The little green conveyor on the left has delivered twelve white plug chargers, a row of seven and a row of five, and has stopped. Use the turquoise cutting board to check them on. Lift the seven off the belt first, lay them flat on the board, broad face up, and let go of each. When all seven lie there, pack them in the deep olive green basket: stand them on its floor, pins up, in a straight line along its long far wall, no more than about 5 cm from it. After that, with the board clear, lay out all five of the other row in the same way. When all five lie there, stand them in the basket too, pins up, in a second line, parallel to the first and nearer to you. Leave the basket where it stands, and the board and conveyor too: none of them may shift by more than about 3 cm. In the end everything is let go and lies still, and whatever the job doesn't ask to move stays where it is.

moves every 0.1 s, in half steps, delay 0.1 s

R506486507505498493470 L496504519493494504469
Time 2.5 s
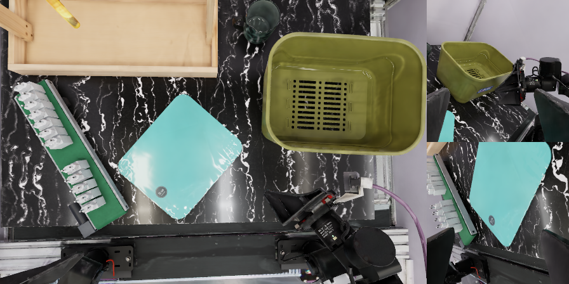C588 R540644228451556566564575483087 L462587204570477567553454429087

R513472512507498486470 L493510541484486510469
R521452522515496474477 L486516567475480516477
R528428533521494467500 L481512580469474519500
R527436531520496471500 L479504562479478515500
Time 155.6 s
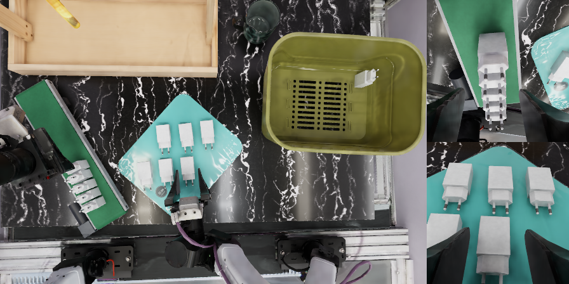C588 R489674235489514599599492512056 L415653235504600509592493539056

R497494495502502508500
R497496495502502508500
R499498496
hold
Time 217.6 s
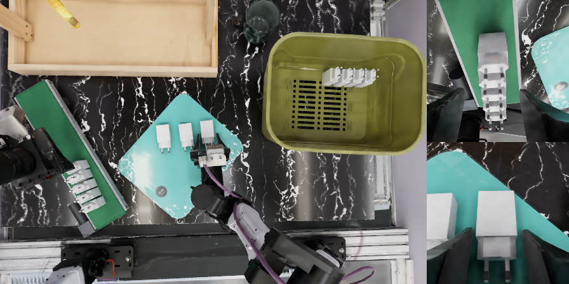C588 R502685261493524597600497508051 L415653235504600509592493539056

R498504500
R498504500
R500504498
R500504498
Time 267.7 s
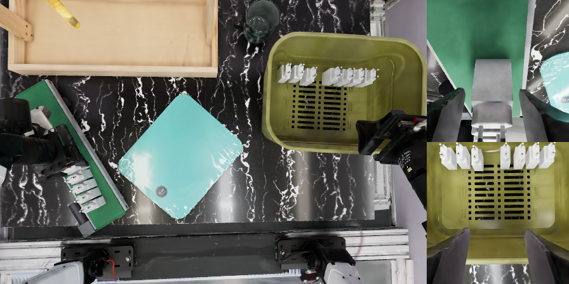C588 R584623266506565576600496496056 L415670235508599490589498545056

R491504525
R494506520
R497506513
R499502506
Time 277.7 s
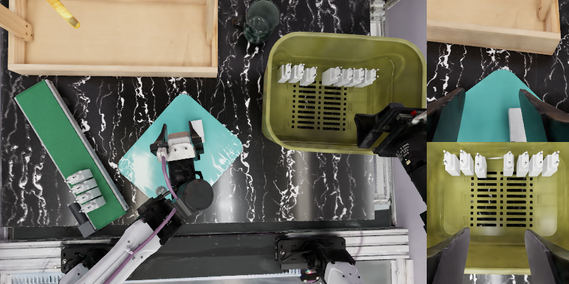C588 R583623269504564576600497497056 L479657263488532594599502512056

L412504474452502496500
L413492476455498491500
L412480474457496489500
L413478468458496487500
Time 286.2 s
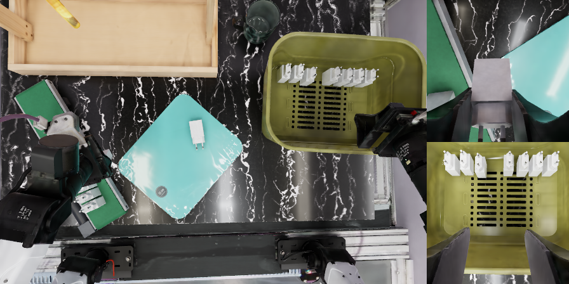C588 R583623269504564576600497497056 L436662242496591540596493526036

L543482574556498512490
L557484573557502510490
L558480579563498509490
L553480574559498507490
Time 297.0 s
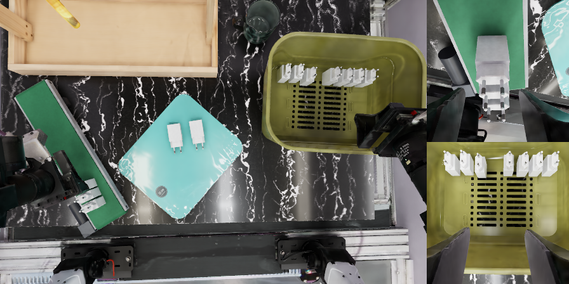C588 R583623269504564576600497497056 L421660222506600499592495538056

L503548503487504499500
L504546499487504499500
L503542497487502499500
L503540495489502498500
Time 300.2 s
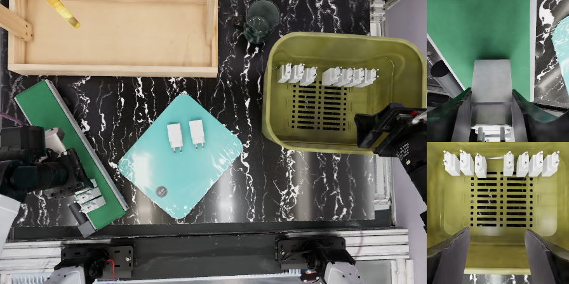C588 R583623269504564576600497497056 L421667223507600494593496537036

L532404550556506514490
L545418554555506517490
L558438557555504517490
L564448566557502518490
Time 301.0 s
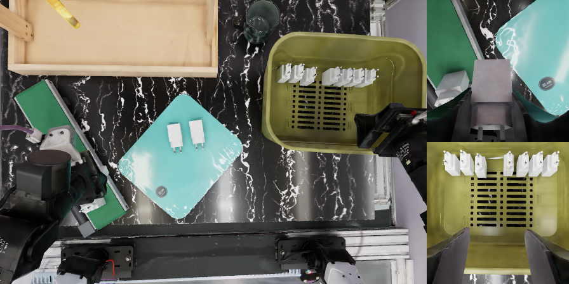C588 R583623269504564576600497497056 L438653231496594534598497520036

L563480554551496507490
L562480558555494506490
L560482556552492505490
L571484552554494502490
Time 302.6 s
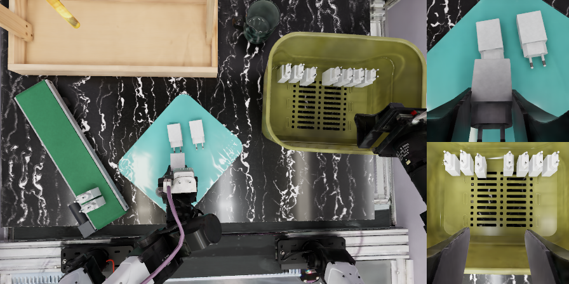C588 R583623269504564576600497497056 L486670236494547588599511501036

L565502506560482485490
L551494507554482484490
L542502505548480485490
L530496508541480483490
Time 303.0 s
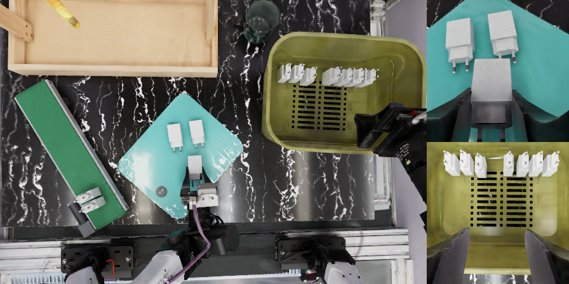C588 R583623269504564576600497497056 L495677234494529595599511503036

L528500506537480484490
L524500507530484485490
L519492510523486483490
L513488512518488482490
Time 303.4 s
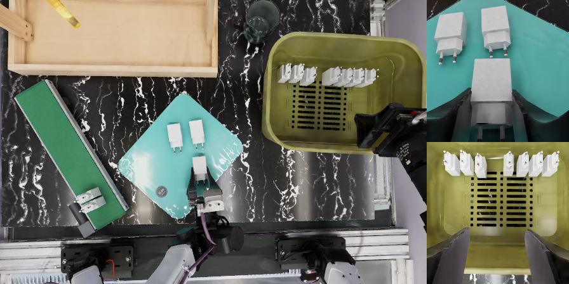C588 R583623269504564576600497497056 L497684234490520598599510508036

L509488512515488484490
L508492510513490487490
L506494509512490489490
L506494509512492489490
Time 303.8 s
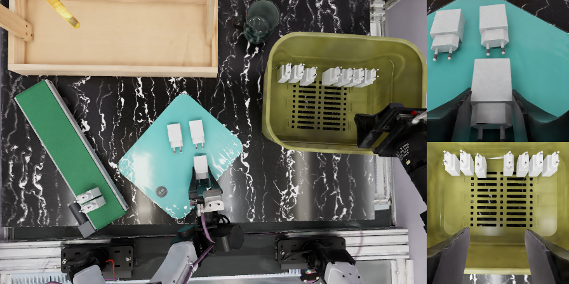C588 R583623269504564576600497497056 L497685234490518598599508509036

L506494509510492490490
L506496507510492490490
L503496505507494492490
L503496505507494494490
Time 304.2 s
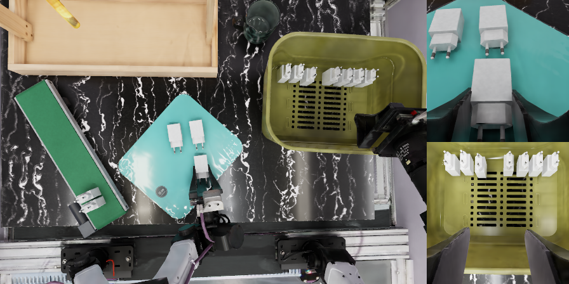C588 R583623269504564576600497497056 L498686234488516598599505511036

L503494505505496495490
L503496505505496495490
L503494505505496495490
L503494503505496495490
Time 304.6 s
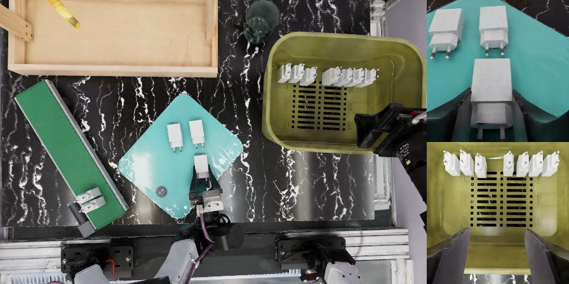C588 R583623269504564576600497497056 L498686235488515598599504511036

L503494503503496497490
L501494504
L501494504
L498496502
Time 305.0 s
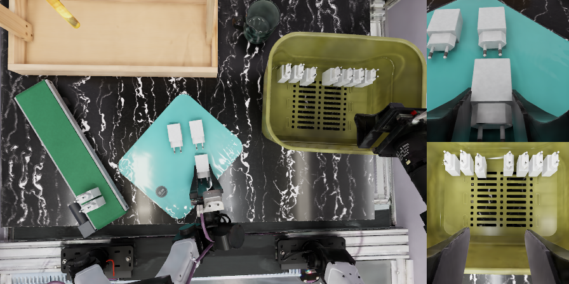C588 R583623269504564576600497497056 L499686235488514598599503512036

L496496501
L498496500
hold
hold
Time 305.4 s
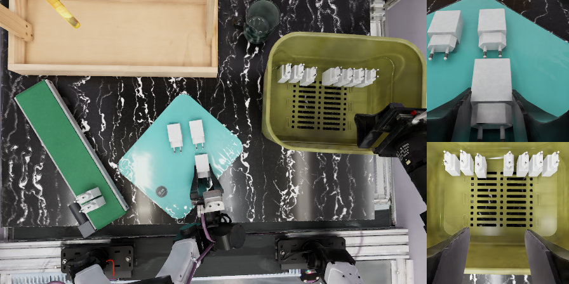C588 R583623269504564576600497497056 L498685235487514598599504513036

hold
hold
hold
hold
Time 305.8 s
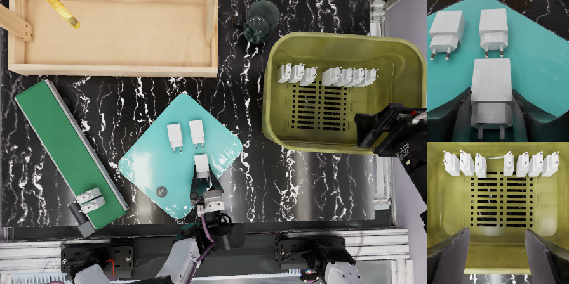C588 R583623269504564576600497497056 L498685235487514598599504513036

L500502500
L500506502
L500504502500500498516
L502504500500500498516
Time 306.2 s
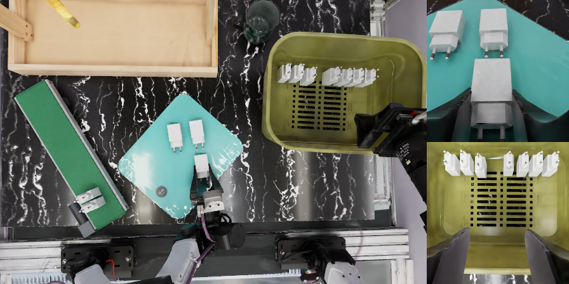C588 R583623269504564576600497497056 L498685235487514598599504513037

L502504500500500498514
L502504500
L500506500
L500504498
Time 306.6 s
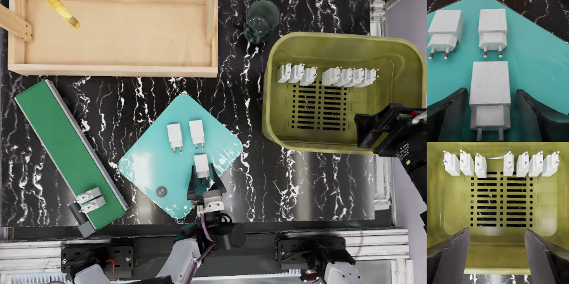C588 R583623269504564576600497497056 L498685235487514598599502513050

L500504498
L498460498499500504500
L496414499
L481382506493502504500
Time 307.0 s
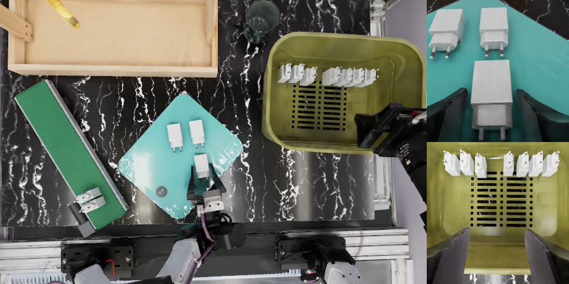C588 R583623269504564576600497497056 L497685235486514598599506513050

L470360515485504499500
L447378522473506500500
L424412527460506505500
L413450523452508506506
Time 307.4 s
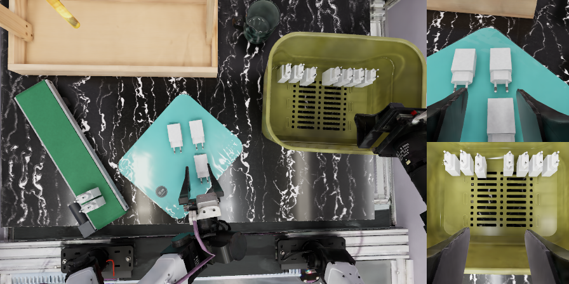C588 R583623269504564576600497497056 L492662238486520597599502514050

L415468513448510505506
L431484503451510503500
L433486494452510498500
L430486491452508494500
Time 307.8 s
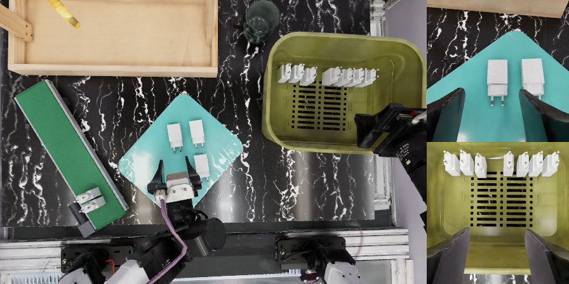C588 R583623269504564576600497497056 L479655242485538591599506514056

L430486489453506492500
L427480485454504488500
L428480479454504488500
L431486476456504487500
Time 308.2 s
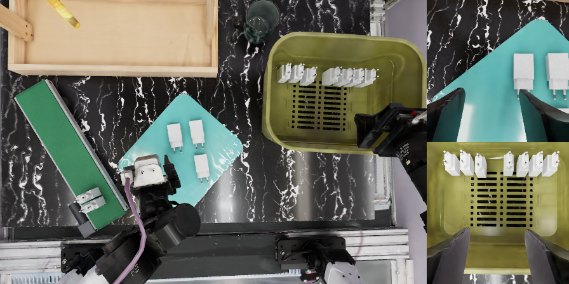C588 R583623269504564576600497497056 L466651242484556582598504517056

L428488469456504487500
L427488465456504487500
L435490463458506487500
L436488459458506485500
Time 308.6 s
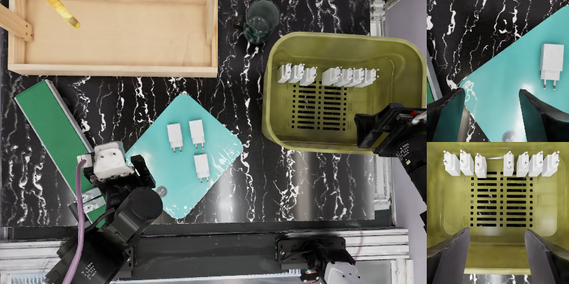C588 R583623269504564576600497497056 L452649240482571568597503523056

L436490453457506481500
L445492455461506482500
L444492449461504480500
L447494444460504478500
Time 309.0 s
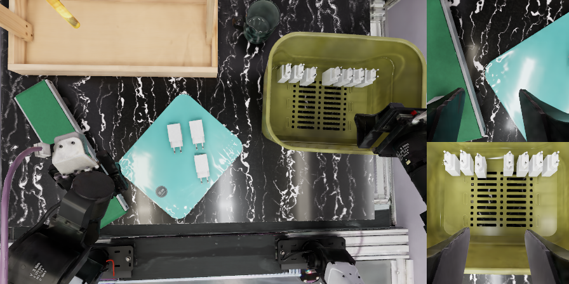C588 R583623269504564576600497497056 L440648236483583553596502528056

L459494452467504479500
L459500445464502475500
L467504444465504473500
L475504452470504476500
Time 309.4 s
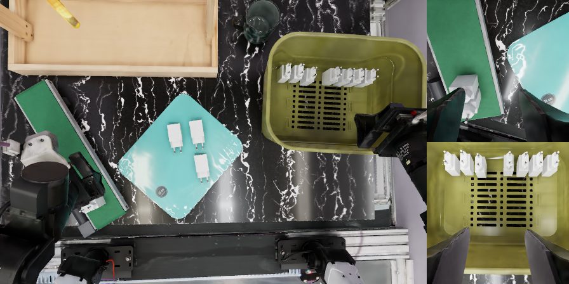C588 R583623269504564576600497497056 L430648229487592536594499535056

L482508455472504475500
L496512462474506475500
L497514466476506477500
L495512470479504478500
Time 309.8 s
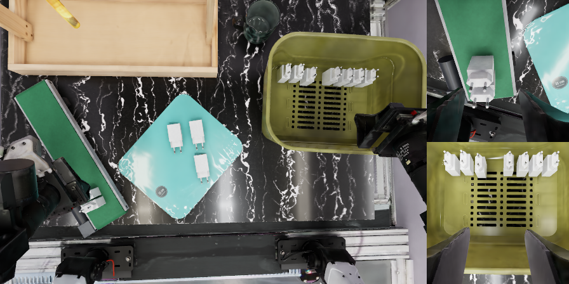C588 R583623269504564576600497497056 L425650223493597522592498540056

L506506480488506482500
L509504486490506484500
L512504489494506483500
L508506488492504483500
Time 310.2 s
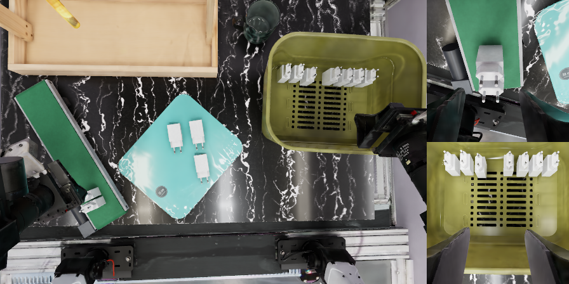C588 R583623269504564576600497497056 L423651220496599515591497541056

L505508487492504483500
L507510486490504484500
L510510488492504483500
L512508489495504485500
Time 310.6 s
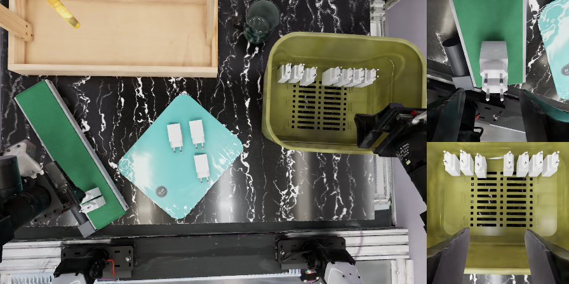C588 R583623269504564576600497497056 L422652219499599511590496543056

L513506493497506486500
L513504493497506488500
L513504495498506490500
L513504495498506490500
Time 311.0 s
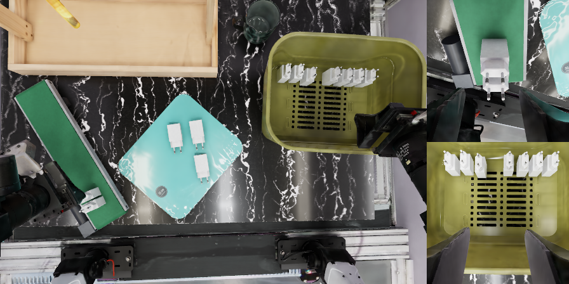C588 R583623269504564576600497497056 L422652218501600510590495543056

L513504495500506490500
L511504495500504492500
L507504496499504494500
L505504495
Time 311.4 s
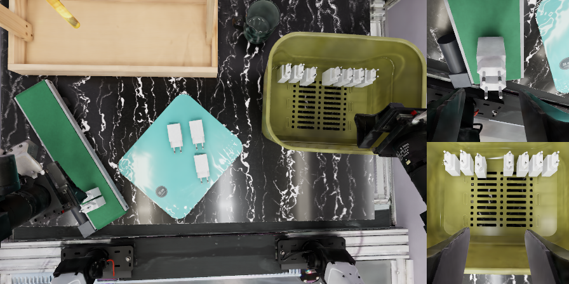C588 R583623269504564576600497497056 L423652218504599509591492541056

L503502497
hold
hold
hold
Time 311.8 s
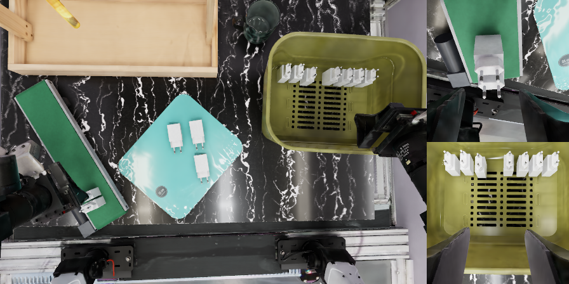C588 R583623269504564576600497497056 L424653218505599509591491541056

L502514491498500500500
L505526487496504501500
L504548489487504499500
L502552502487504499500
L499552515490502500500
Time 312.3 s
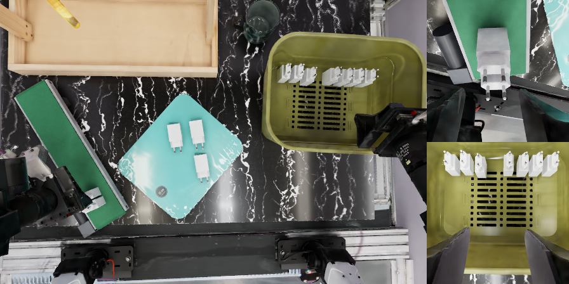C588 R583623269504564576600497497056 L424658214506600501591494541056

L500552516490502500500
L500542518494502499500
L500534518496502501500
L500528516
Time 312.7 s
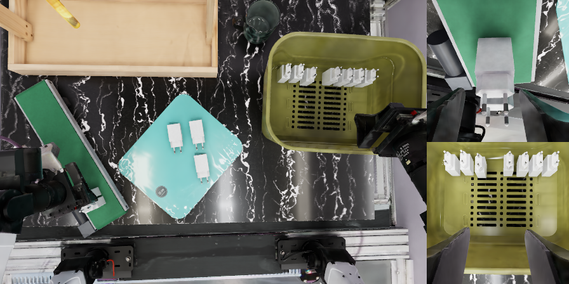C588 R583623269504564577600497497056 L424665215507599493591496541056

L501524514498502500500
L501522512
L501522512498500500500
L500522510496500501500
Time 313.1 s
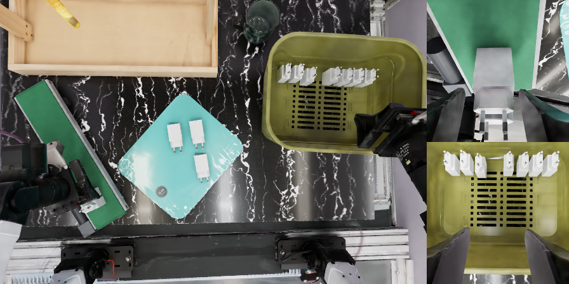C588 R583623269504564577600497497056 L424668215508599491591497541056

L500518510
L500512510
L500506508
L502504508
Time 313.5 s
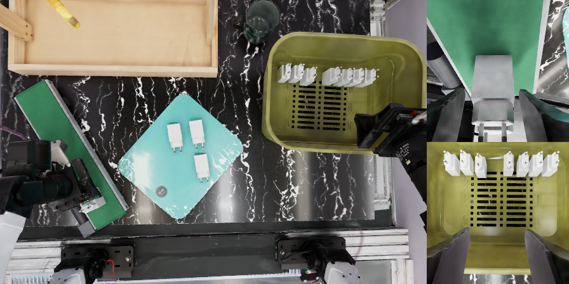C588 R583623269504564577600497497056 L424670215508599489591498541056

L501504506
L501504506
L499502504
hold
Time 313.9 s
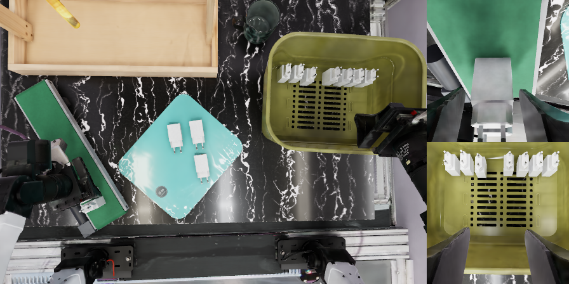C588 R583623269504564577600497497056 L424671216508599490591497541056

hold
hold
hold
L500500500500500500471
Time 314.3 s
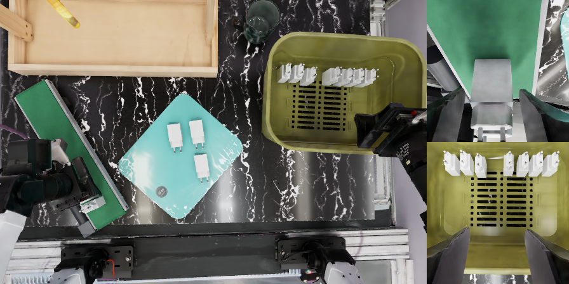C588 R583623269504564577600497497056 L424671216508599489591497541056

L502500500500500500471
L502500500500500500479
L500500500500500500492
L500500500500500500492
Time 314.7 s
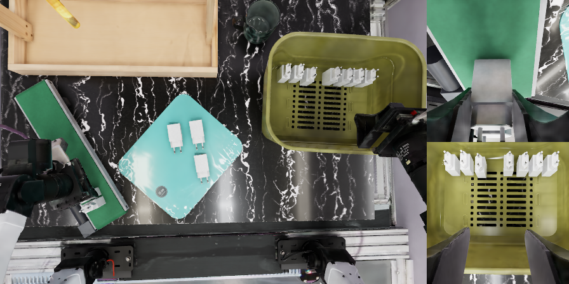C588 R583623269504564577600497497056 L424671216508599490591497541036

L500500500500500500492
L498468502510500500490
L497438505519500502490
L503418522536502506490
L509406541549504510490
L524418552554506513490
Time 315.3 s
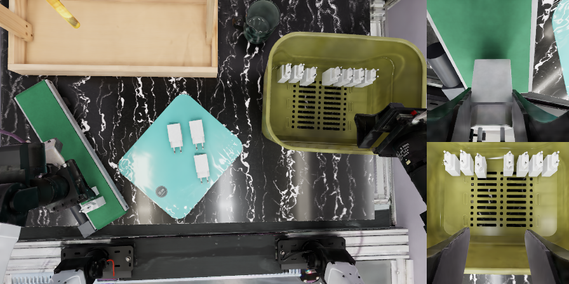C588 R583623269504564577600497497056 L425663219506600502592493539036

L535436556554506515490
L546458561554506515490
L552468570561504515490
L559484571563502515490
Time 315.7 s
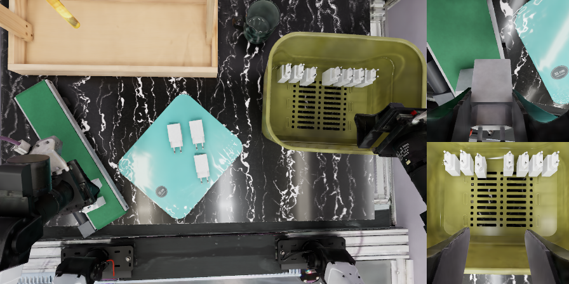C588 R583623269504564577600497497056 L433657224502597525595491529036

L563492572563500515490
L568498575566498512490
L571496579568496512490
L550490569559492507490
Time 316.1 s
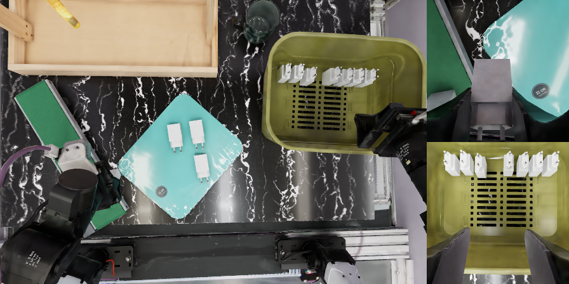C588 R583623269504564577600497497056 L445661228497589545598493519036

L552484568561492505490
L556486568562492503490
L547488557554492502490
L560494550556496504490
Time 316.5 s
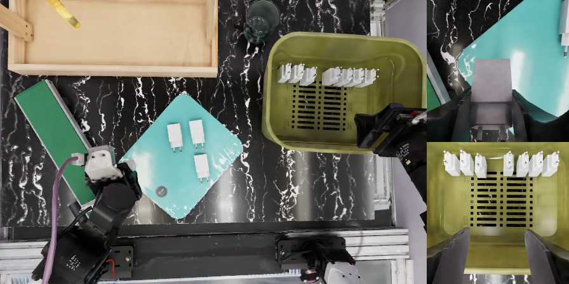C588 R583623269504564577600497497056 L454665232496578562599494514036

L565494551560494503490
L551492546554492502490
L562492538558494502490
L564486537564492500490
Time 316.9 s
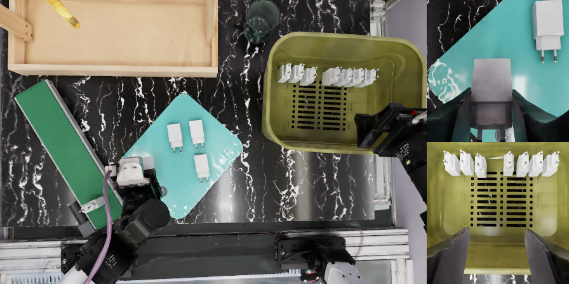C588 R583623269504564577600497497056 L463670234496566575600497508036

L549480534555490498490
L556484520557492498490
L556476520563488496490
L559486507568486501490
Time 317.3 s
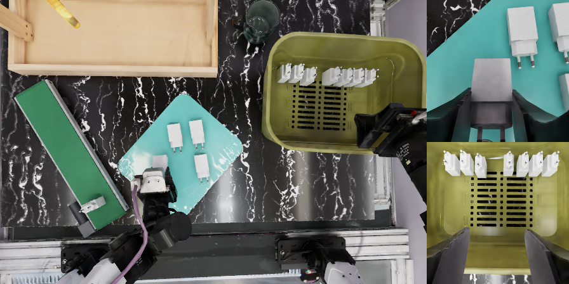C588 R583623269504564577600497497056 L472673235495548587600500506036

L560496493567486506490
L542494495562482501490
L527488500554478496490
L513480503543478491490
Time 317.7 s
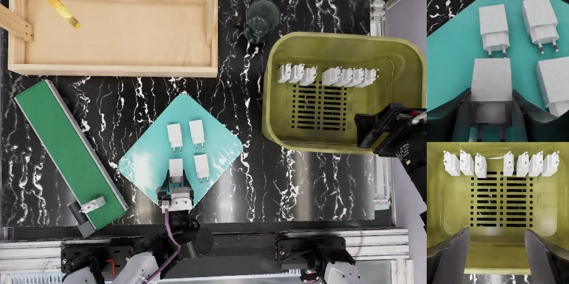C588 R583623269504564577600497497056 L481682231494527596600509504036

L504482507532480489490
L500484508524484487490
L498490509516488488490
L497494507512490491490
